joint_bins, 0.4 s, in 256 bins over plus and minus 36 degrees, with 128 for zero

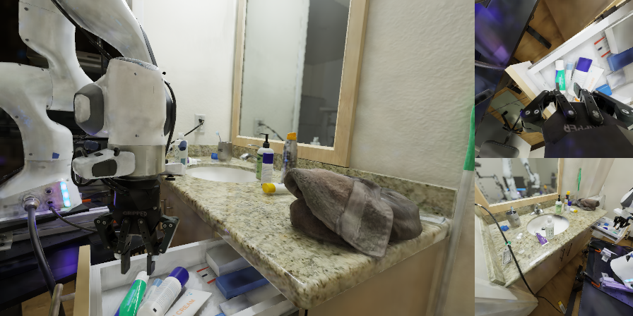R joints -91 17 0 -144 -1 161 53, -7 -465 -47, 0 0 -100, 58 -82 0, 41. Camera -221 -821 208, 80 58 -14, 59 -80 6

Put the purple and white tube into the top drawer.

130 90 128 132 128 86 130 159
